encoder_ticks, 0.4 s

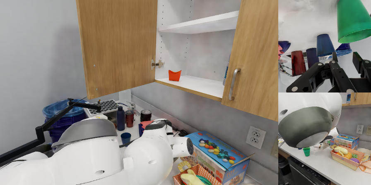R joints -49 58 64 -111 8 125 -99, 520 258 125, -34 78 -52, -94 -29 18, 33. Camera 248 -382 700, 36 88 -30, 93 -37 0
1489,2708,2771,781,2137,3469,922,33

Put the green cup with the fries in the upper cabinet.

1511,2721,2751,772,2133,3499,911,33
